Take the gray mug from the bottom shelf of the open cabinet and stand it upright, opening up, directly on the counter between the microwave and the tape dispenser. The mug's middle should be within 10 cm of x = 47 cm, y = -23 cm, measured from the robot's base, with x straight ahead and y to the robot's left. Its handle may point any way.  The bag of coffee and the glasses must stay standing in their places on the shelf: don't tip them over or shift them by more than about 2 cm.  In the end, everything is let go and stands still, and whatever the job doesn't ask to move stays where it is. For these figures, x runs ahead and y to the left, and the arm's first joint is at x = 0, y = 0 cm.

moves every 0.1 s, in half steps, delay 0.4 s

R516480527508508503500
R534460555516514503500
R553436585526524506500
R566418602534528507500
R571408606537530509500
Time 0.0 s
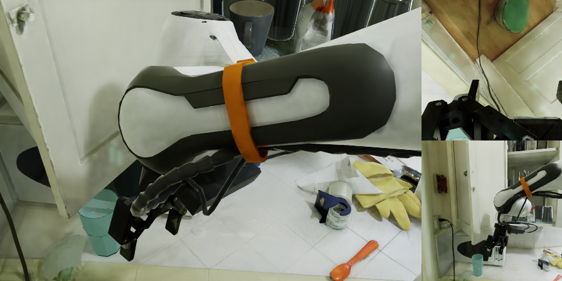C538 R480631351477596483439472426088e580533285

R575404607537532509500
R575406607537532509500
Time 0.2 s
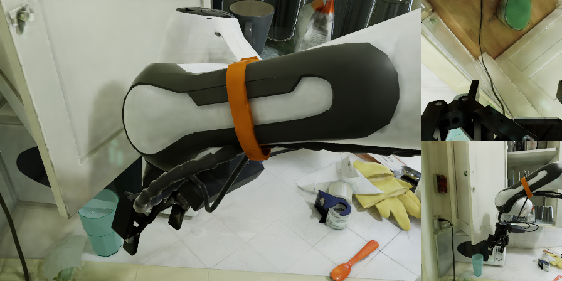C538 R481630355476596486437474427088e581534284

R575410607537532509500
R573412606538532507500
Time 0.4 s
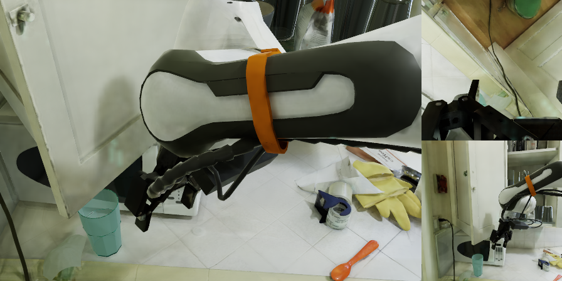C538 R486624363474596495432478430088e583535280

R573412606536532507500
R573412608536532507500
